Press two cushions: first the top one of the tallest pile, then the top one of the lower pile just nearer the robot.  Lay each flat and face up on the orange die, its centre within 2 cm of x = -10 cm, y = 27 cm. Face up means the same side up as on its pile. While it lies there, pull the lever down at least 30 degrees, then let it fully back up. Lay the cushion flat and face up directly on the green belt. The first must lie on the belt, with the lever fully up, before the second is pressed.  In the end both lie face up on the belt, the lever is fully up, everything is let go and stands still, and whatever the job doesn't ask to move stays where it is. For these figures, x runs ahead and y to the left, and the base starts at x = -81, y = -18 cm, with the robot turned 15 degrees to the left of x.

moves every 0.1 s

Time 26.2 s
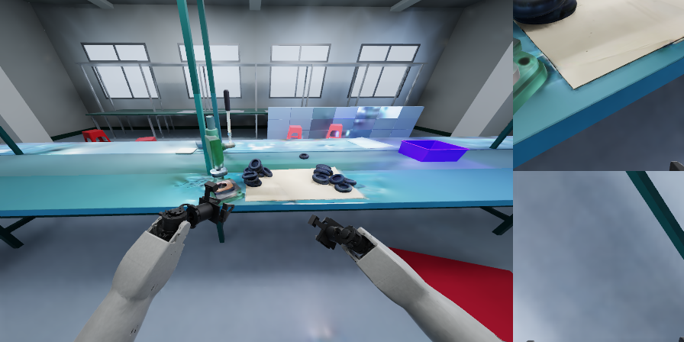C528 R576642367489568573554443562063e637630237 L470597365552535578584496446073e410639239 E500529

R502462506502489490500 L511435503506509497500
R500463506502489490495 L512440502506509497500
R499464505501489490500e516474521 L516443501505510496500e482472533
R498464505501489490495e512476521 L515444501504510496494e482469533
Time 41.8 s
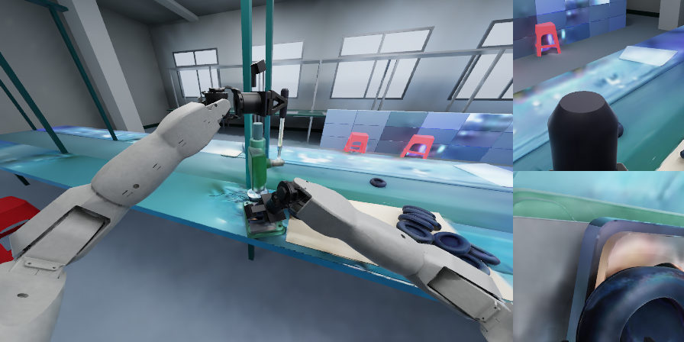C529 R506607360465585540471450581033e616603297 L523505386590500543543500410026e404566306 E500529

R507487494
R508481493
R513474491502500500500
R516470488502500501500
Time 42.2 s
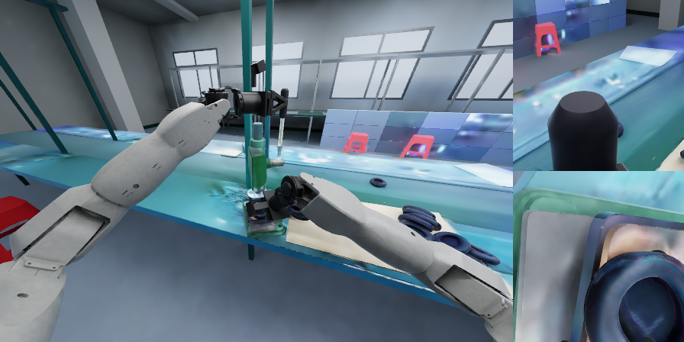C529 R508599356464584540471449581033e618599298 L523505386590500543543500410026e404566306 E500529

R517469484502499501500
R518470484502500501500
R514478488
R511484492501500501500
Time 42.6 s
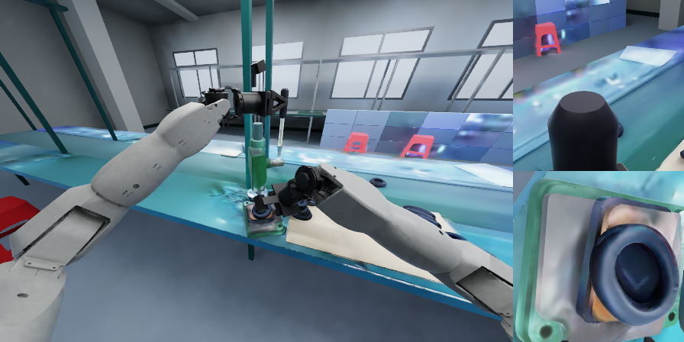C529 R513588350462583541471447580033e623595297 L523505386590500543543500410026e404566306 E500529

R506494497
R503500498e506495499
R502502500e505495500
R502502501
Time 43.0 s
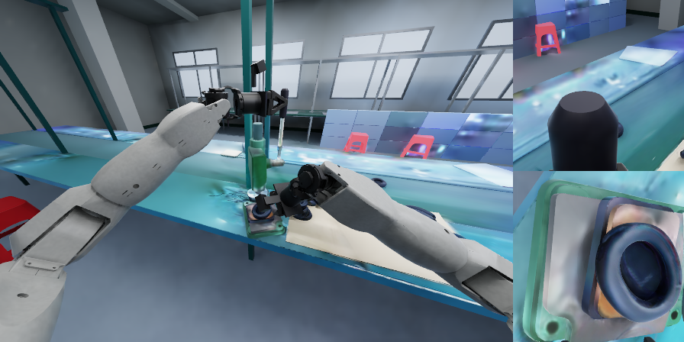C529 R514587349461583540471448580033e625594297 L523505386590500543543500410026e404566306 E500529

R502500502
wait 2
L502500491505500501500
L504501482510500502500
L506502470516500503500
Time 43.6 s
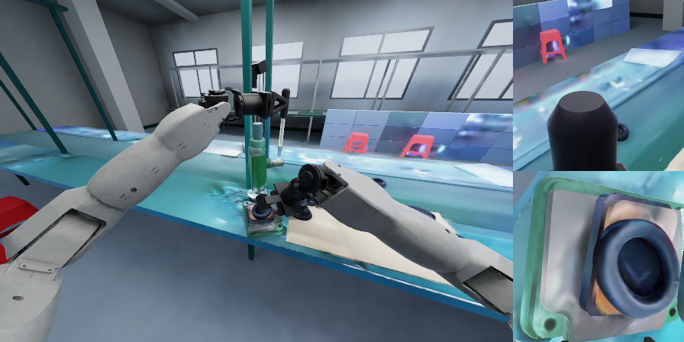C529 R514587349462583541471447580033e625593297 L524505382590497544544508411026e402567304 E500529

L507505464519501504500
L507508462520501504500
Re505492501 L506510463519500504500
Re505492501 L506514464519500504500
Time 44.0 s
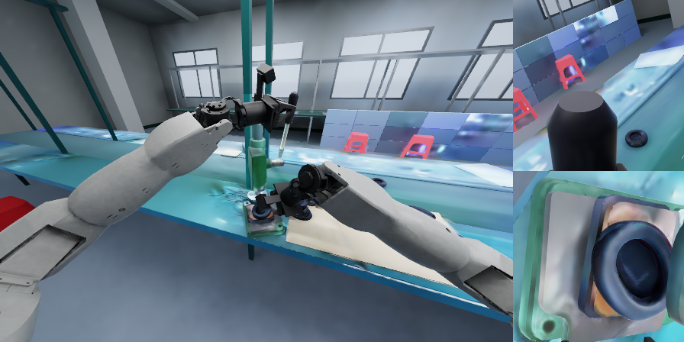C529 R514587349461583541471447580033e626592297 L526507368590490542543534416026e396569300 E500529

L506516465519500504500e489514487
L505517468518500504500e491515488
R499502498 L505519472517500504500
R499502499 L503515479512500503500
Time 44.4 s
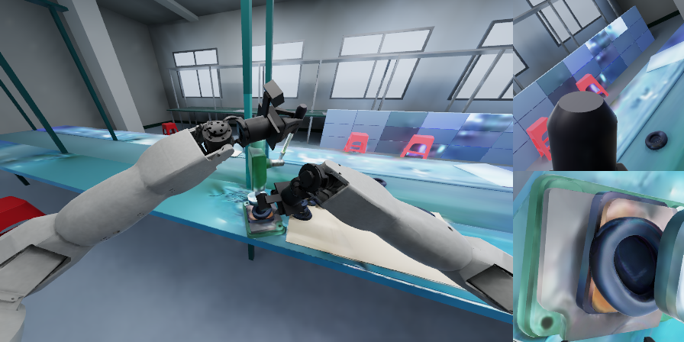C529 R515587350462582542472447580033e626591297 L529513356591485539540555427026e392573295 E500529

L502512485509500502500
L500503498501500501500
L498496506496500500500
R500502501e503496500 L497490516489500498500
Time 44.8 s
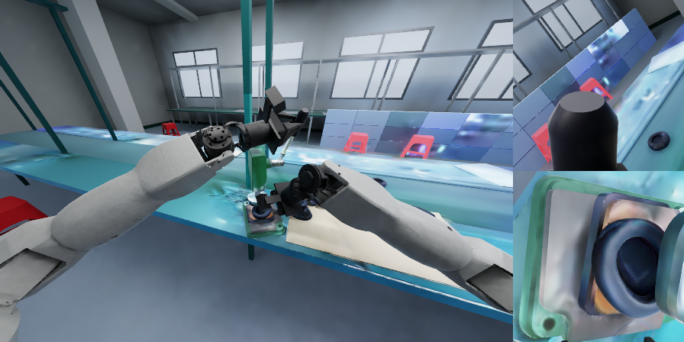C529 R514587349461583541471447580033e626591297 L529514356591484538540555427026e392573295 E500529

R499503503e502497500 L496486523485500498500
R499503504 L494485530483500497500
R499503505 L494485532482500497500
R498504504 L494487534481500497500e520500516
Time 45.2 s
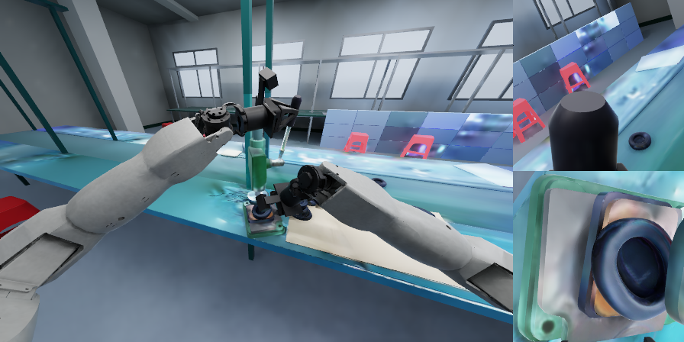C529 R514588350462583541472447580033e627591297 L527508367591490541542534416026e397571299 E500529

R498506504 L494489533482500498500e520500515
R498504503 L497494522489500499500
R498504502500500501500 L498497518491500499500
R497504502 L497497517491500499500
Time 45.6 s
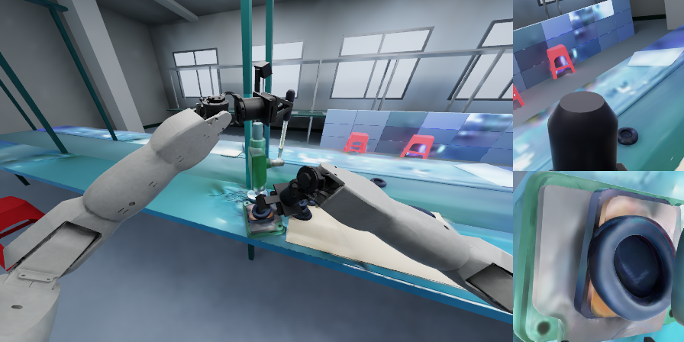C529 R514590352462583541472447580033e627591297 L525505376590495543543518412026e402571303 E500529

R498505502 L497498518490500499500
R498503501 L499499510495500500500
R498502501 L499500508496500500514
R498503502 L499500509495500500509
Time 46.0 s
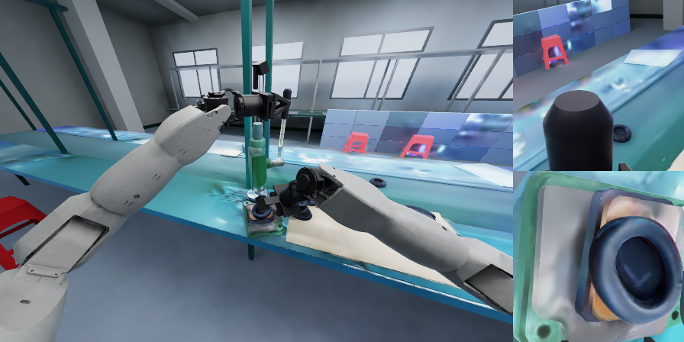C529 R514591352462583541472447580033e627592297 L524505381590497543543510410032e404570305 E500529

R497503502 L499500509495500500505
R498503502 L499499507496500500500
R498502501 L500500502
R498503501 L501499503497501500517
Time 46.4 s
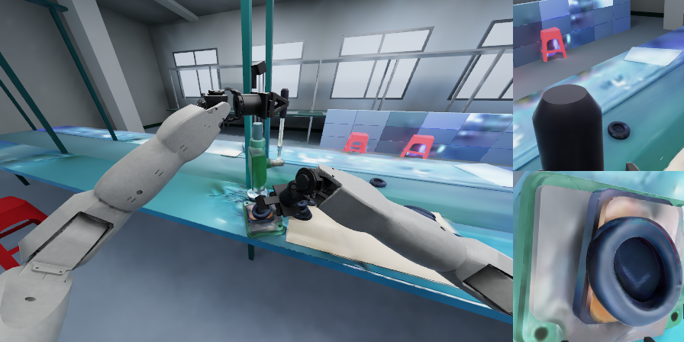C529 R514591353461583541473447580033e626593297 L523505385590499544544505410038e405570306 E500529

R497504502e496509498 L500499504496501500518
R497504502500499501500e495510498 L500499506496500499511
R497504500 L498499506
R498502500 L499500503
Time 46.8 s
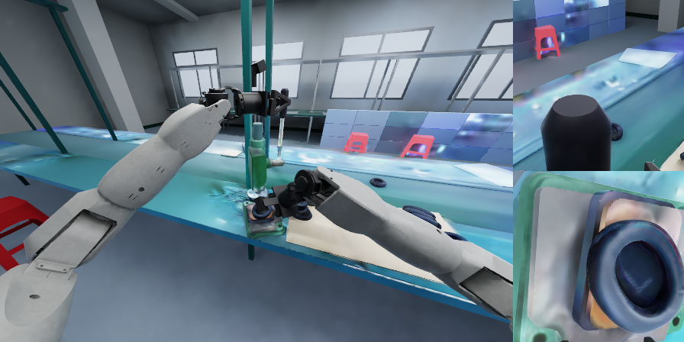C529 R513593353461582541472447580033e625595296 L523505386590499543543501410051e406569307 E500529

hold
Le498496499
Le498496499
hold
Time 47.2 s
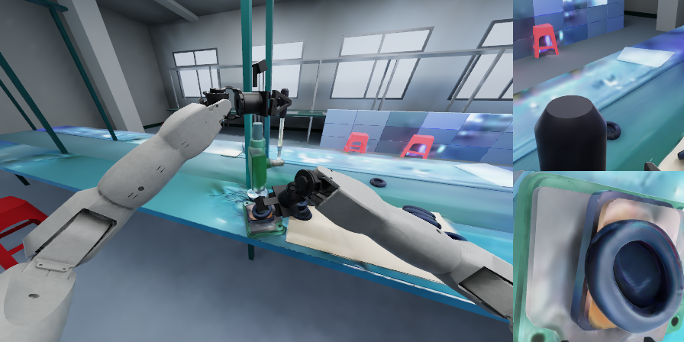C529 R513593354461582541472447580033e625595296 L524505385590500543543500410051e406569307 E500529

L498501501
L499501501
hold
hold
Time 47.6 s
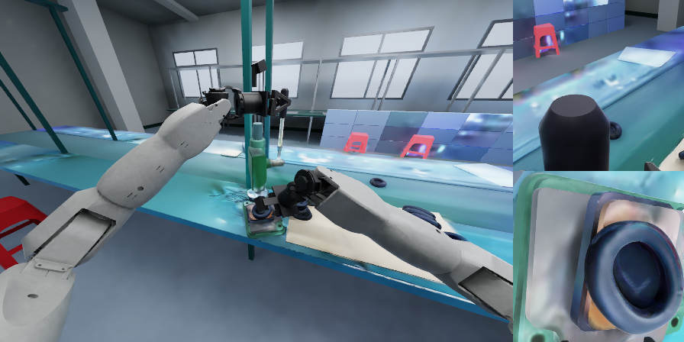C529 R513593354461582541472447580033e625595296 L523505386590500543543500410051e406569307 E500529

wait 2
R496510504
R491519507
R486526510
R484531510499500501500
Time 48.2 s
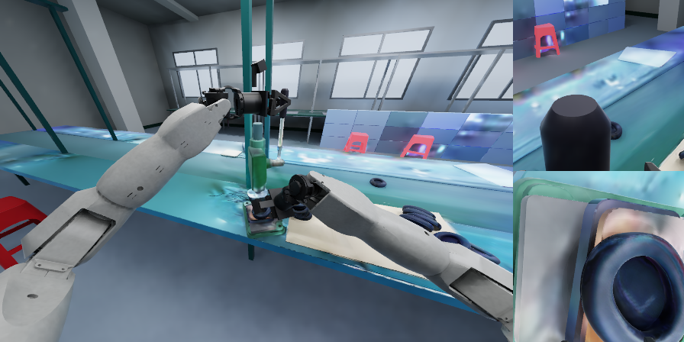C529 R510599357460582541473446580033e622599296 L523505386590500543543500410051e406569307 E500529

R485527510e483523496
R488525509e484521495
R492516504
R495511503
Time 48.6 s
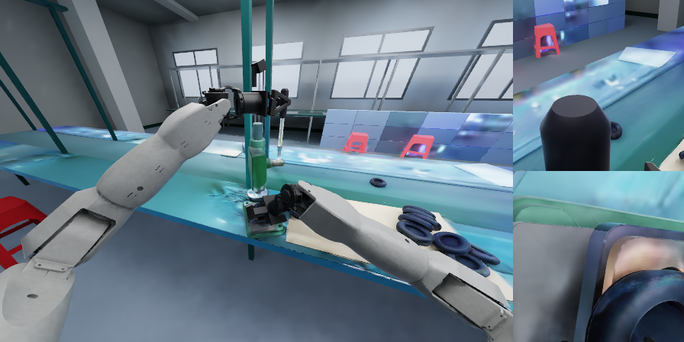C529 R505608360459582540473447580033e617606294 L523505386590500543543500410051e406569307 E500529

R495508505
R497506504501500500476
R498502501501500500476e495505499
R499502499500499499487e497504499
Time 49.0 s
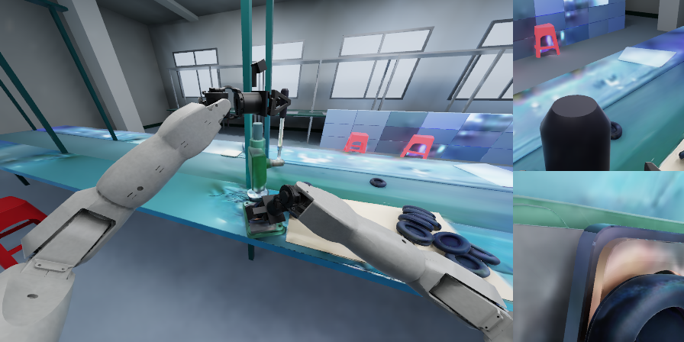C529 R505609361460581542473446580018e616606294 L523505386590500543543500410051e406569307 E500529

R499502499500499500493
R499500499500500500493
R500501499500500500493
R502494496
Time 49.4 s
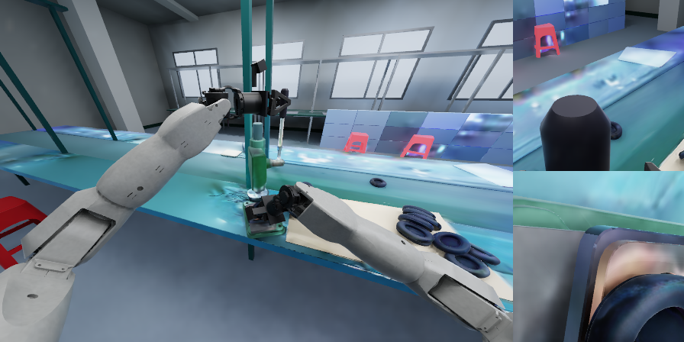C529 R504609361459581542473446579018e616607294 L523505386590500543543500410051e406569307 E500529

R503486493
R503483491
R505480493
R505485498
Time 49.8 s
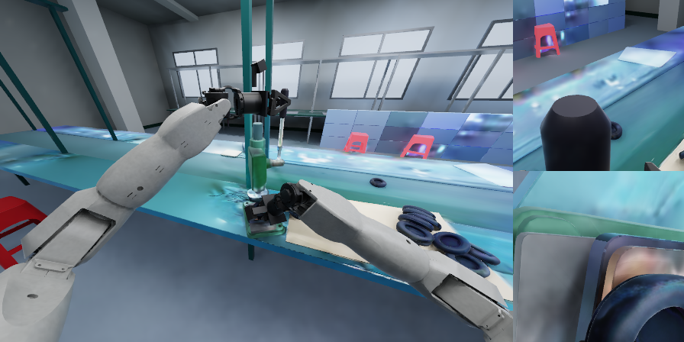C529 R505604357459582541472446580017e616606295 L523505386590500543543500410051e406569307 E500529

R503493500e498501500
R502498501e497503499
hold
hold
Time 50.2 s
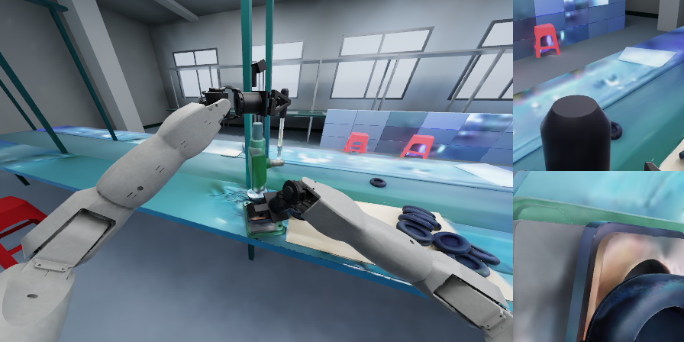C529 R506602358459581542473446579017e617605294 L523504386590500543543500410051e406569307 E500529

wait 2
R511498497500501500490
R523496495499503500490
R534494494499504499490
R541493496500505499490
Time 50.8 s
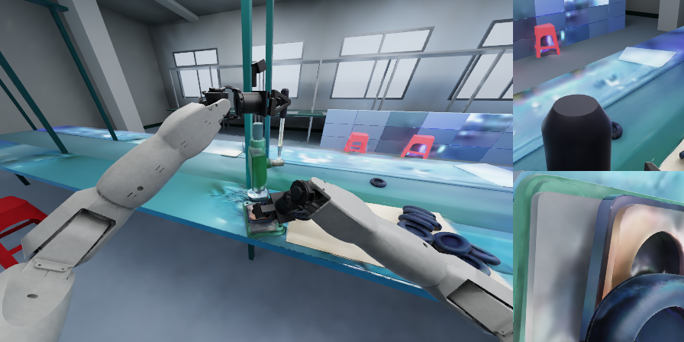C529 R513601356460582542475446580017e622605292 L523504386590500543543500410051e406569307 E500529

R541494498500505499490
R540495498499505500490
R539496503499505499490
R539495507500505499490
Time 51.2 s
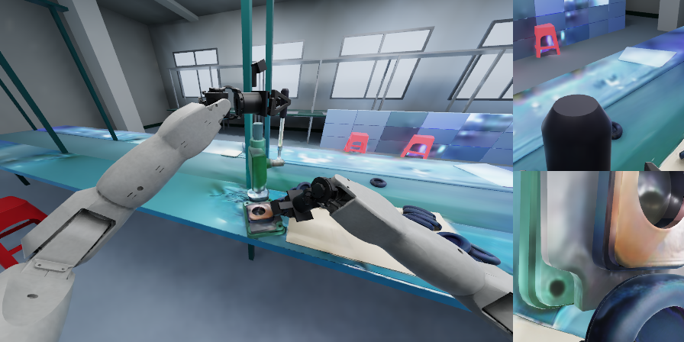C529 R528598356463582544479447582017e632602285 L523504386590500543543500410051e406569307 E500529

R537494512500505499490
R536494515500505500490
R535495518499505500490
R535496520499506499490
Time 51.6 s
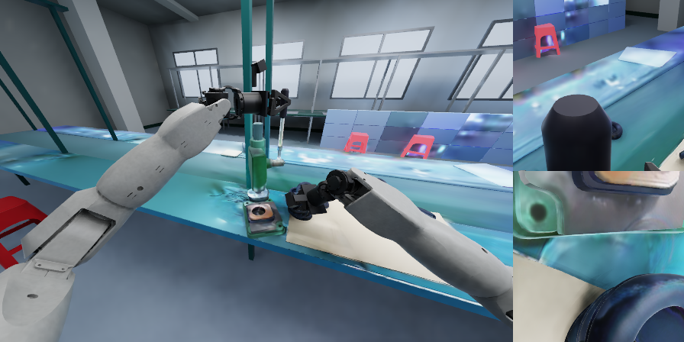C529 R540596361466582545484447584017e638599282 L523504386590500543543500410051e406569307 E500529

R534495521499506499490
R533493521500505500490
R534493522500505500490
R534494522500505499490
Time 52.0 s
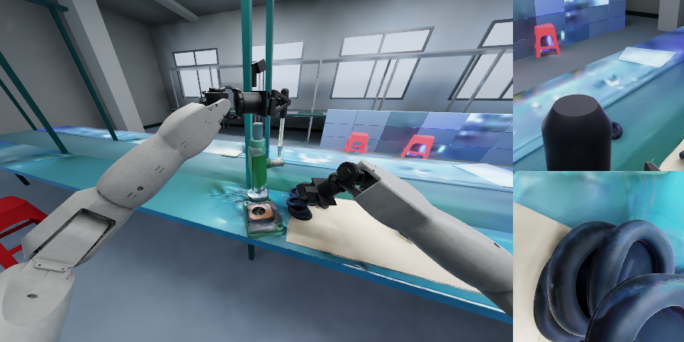C529 R552594369469583547489448585017e641597280 L523504386590500543543500410051e406569307 E500529

R533495523500505499490
R531494524500505500490
R531493526500506500490
R531494526500506500490
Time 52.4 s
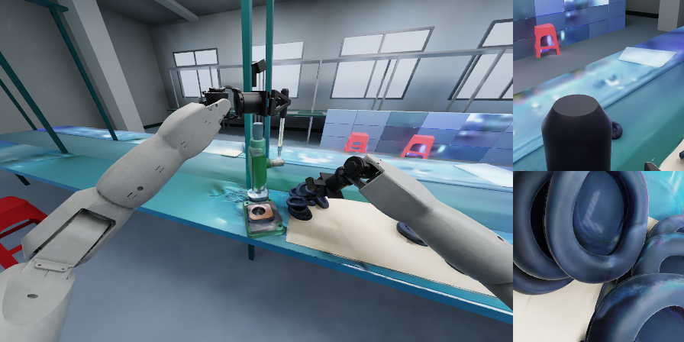C529 R563594378472584547495450586017e643595279 L523504386590500543543500410051e406569307 E500529

R530495527501506500490
R529496527501506500490
R529497528500506499490
R527498529500505500490
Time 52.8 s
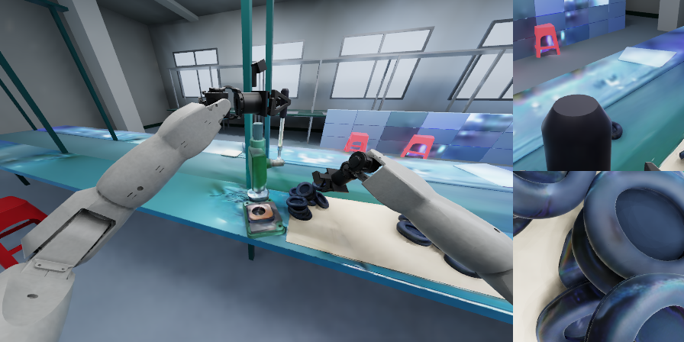C529 R574594388476584549501450587017e643593281 L523504386590500543543500410051e406569307 E500529

R526498530501505500490
R523500530500506500490e496493510
R522501530500506500490e494492511
R522499531501505500490
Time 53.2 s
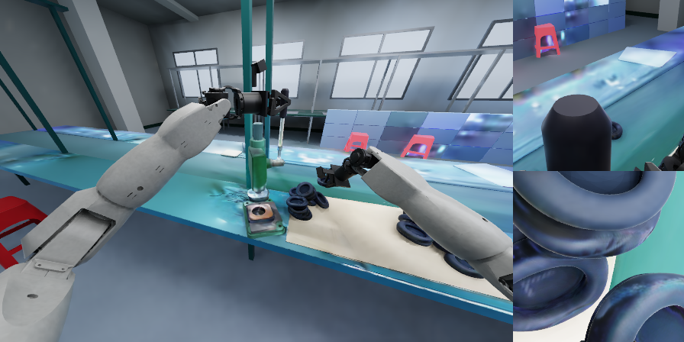C529 R584596399480584550507451587017e641591284 L523504386590500543543500410051e406569307 E500529

R521500531501505500490
R521502531500506500490
R518506530500505500490
R516510530500504500490
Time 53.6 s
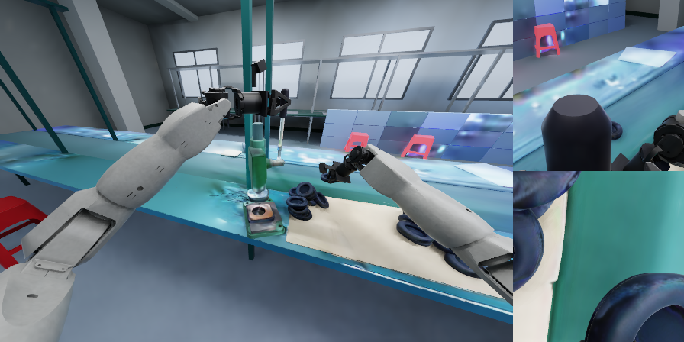C529 R592598411483584551513451586017e637590288 L523504386590500543543500410051e406569307 E500529

R514516528500504500490
R512519527500504500490
R508523525
R506525524500502500490
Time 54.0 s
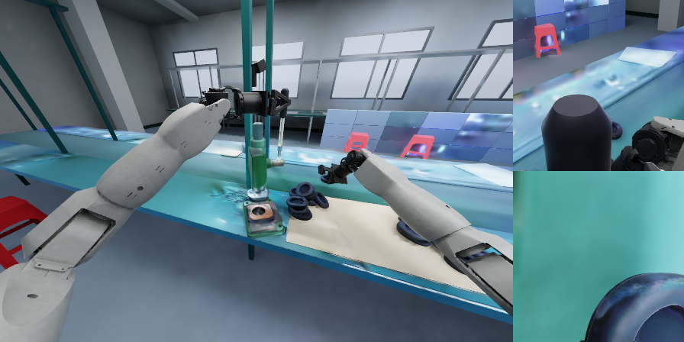C529 R597607421485585551517451585017e632592293 L523504386590500543543500410051e406569307 E500529

R504526522
R504526520500502500490
R503522515
R502518511
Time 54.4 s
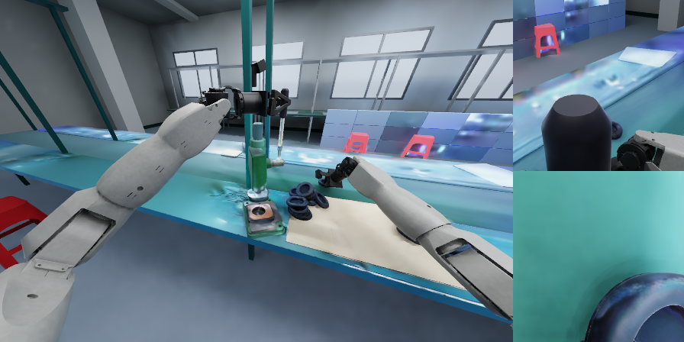C529 R598617427486585551518451585017e627594296 L523504386590500543543500410051e406569307 E500529

R501514507
R502514505
R502508504500500499514
R501504503500501499514
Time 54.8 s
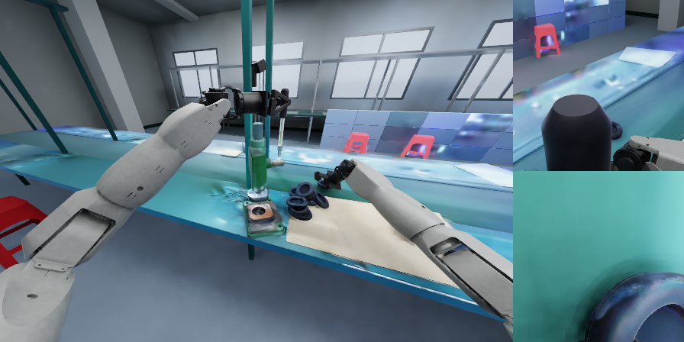C529 R599621429487585552518451585024e625594296 L523504386590500543543500410051e406569307 E500529

R501494499500500500511
R502486495
R505477490
R509470486
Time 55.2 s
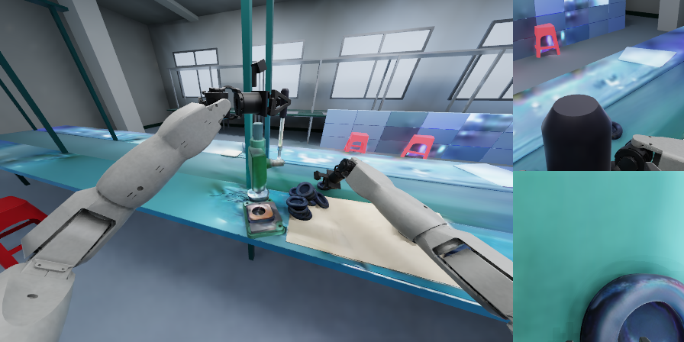C529 R597617427486585551517451586029e627594296 L523504386590500543543500410051e406569307 E500529

R512463484
R512460484
R509467487
R507474492
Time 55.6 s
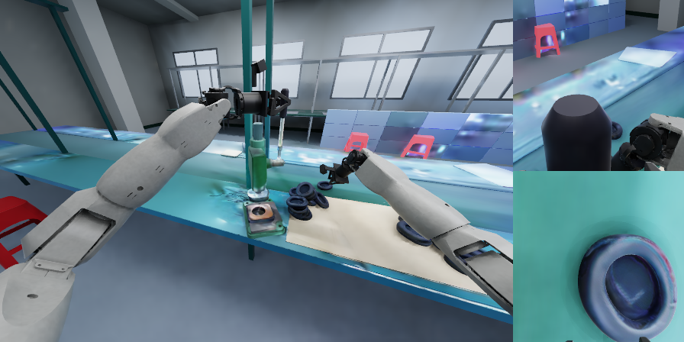C529 R600605421487585552517451585029e632591293 L523504386590500543543500410051e406569307 E500529

R505487496
R503494498
R502497499
R502498499
R503498500
R503498500
R502498500
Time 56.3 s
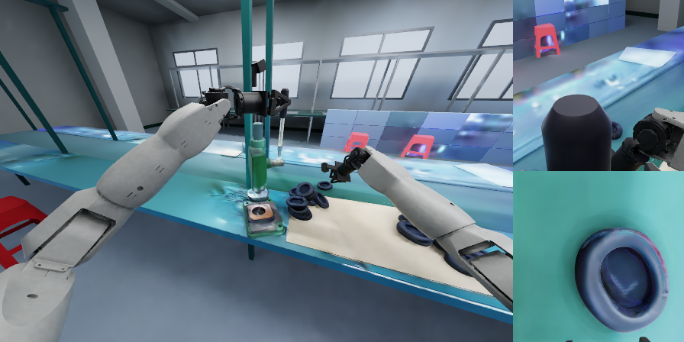C529 R601603420487584552517450585029e633590292 L523504386590500543543500410051e406569307 E500529

R501498500
hold
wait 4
R496498496500496499500
R493495492500492498500
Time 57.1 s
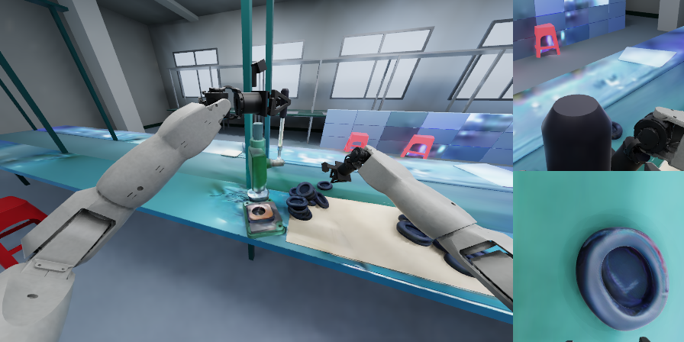C529 R600602419486585551515451586029e634589292 L523504386590500543543500410051e406569307 E500529

R488492487500487496500
R485490485500484495500
R483488483500482495500
R484487483501482495500
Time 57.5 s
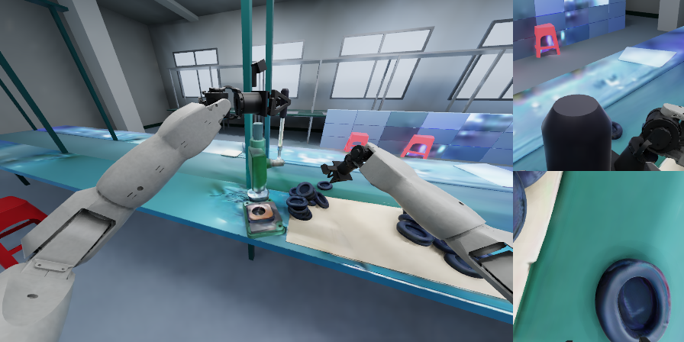C529 R594598413480586547492451587029e636588291 L523504386590500543543500410051e406568307 E500529

R484488483501482495500 Le496494499
R484489483500482495500 Le495493499
R483489483500481495500
R483488483500481495500 L499498500
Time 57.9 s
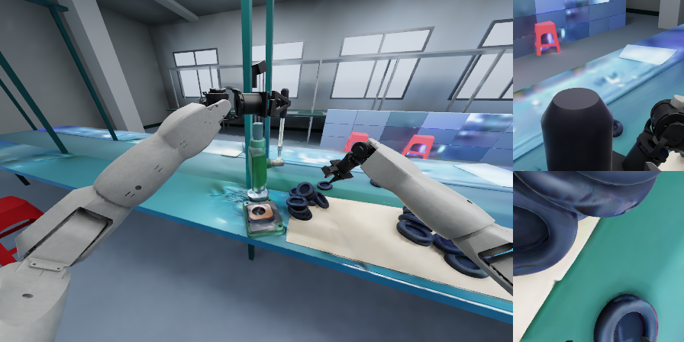C529 R587594406474588541467452581029e638585290 L523505386590500543543501410051e405567306 E500529

R483489483500482495500
R483490484500482495500
R482492483500482496500e506487500
R482493483500482496500e507485500
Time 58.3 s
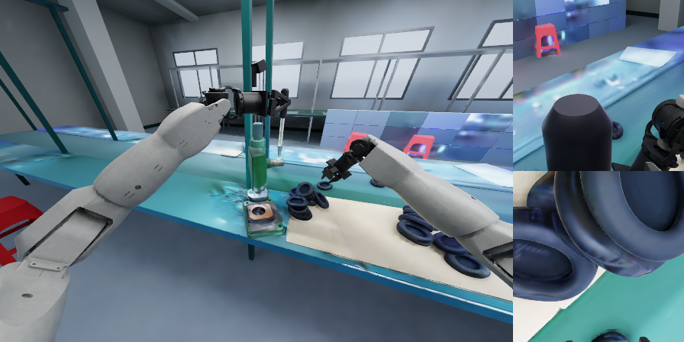C529 R580592399470590532444456570029e639582291 L523504386590500543543501410051e405567306 E500529

R486491483501482495500
R487489485502482495500
R484493483501481495500
R482496483500481495500e504485502
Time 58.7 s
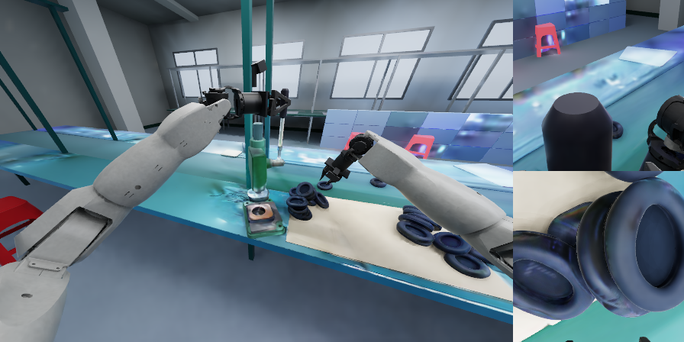C529 R574589392469592525425460553029e641579291 L523505386590500543543501410051e405567306 E500529

R481498483500481495500e505481503 Le497495499
R484492484501482495500 Le497495499
R486487485502483496500
R485491484501483496500 L499498500
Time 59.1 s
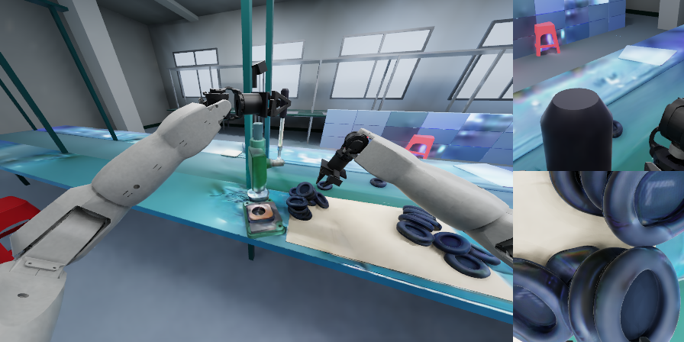C529 R568587386470594517412466533029e641573292 L524505386590500543543500410051e404566306 E500529

R488497489500489497500e505479502
R489504492499491497500e506477501 L500500500500500500470
R489501494501491498500e504479502 L500500500500500500470
R493494496502492499500 L500500500500500500482
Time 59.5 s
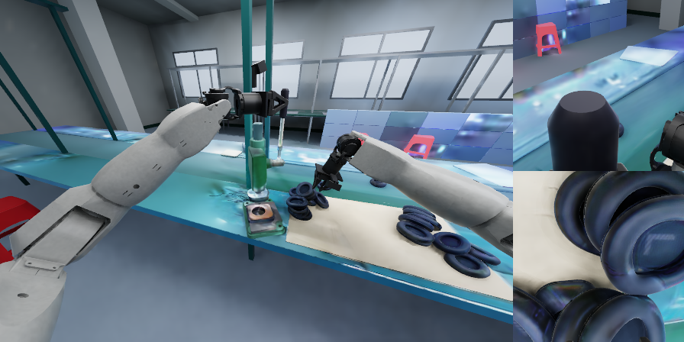C529 R564589382472595512407470520029e642568293 L523505386590500544544501410025e404566306 E500529

R495495497501495499500
R496503498e503488500
R496509499e504488499
R497506501 L500499500500500500506
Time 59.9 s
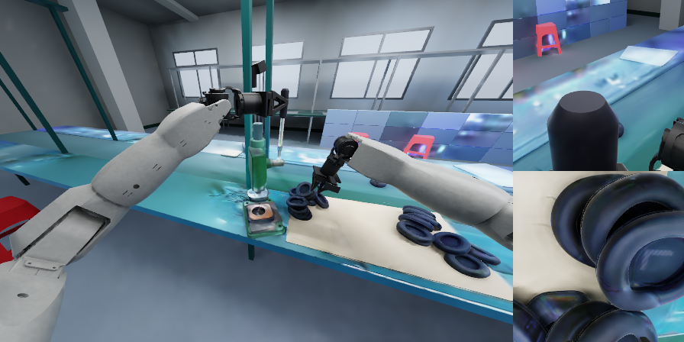C529 R562592381473596510406471517029e643565293 L523505386590500544544500410026e404566306 E500529

R498500503
R497503502
R497506500e502493499
R498505500e503492499
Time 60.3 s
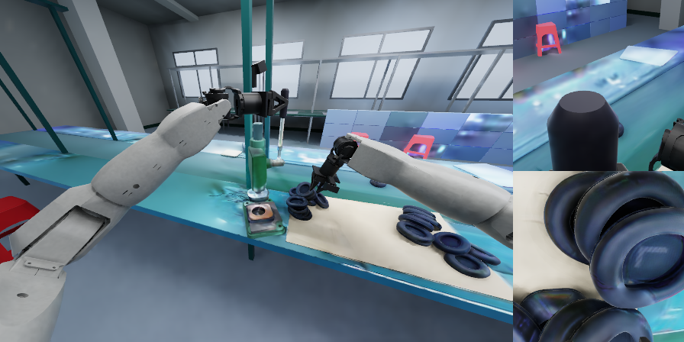C529 R561593381472595511406471517029e643564293 L523505386590500544544500410026e404566306 E500529

hold
R500495502
R500496501
hold
